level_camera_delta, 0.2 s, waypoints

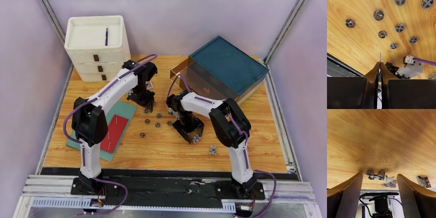R 137 940 395, 21 97 -14, 81 -9 58, 61. L -72 822 481, 1 100 1, 53 -1 85, 0. Camera 957, -1 86 51, 100 1 0

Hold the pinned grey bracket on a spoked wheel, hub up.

R501506500500501500501 L500500500500500500499
